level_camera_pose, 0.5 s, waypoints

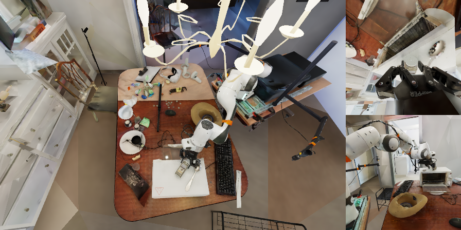R 83 967 246, -30 88 -37, 79 0 -62, 53. Camera 1195, 0 84 55, 100 0 0
R521742311470588463579500438053

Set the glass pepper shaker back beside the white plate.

R520740311470588462579500438052
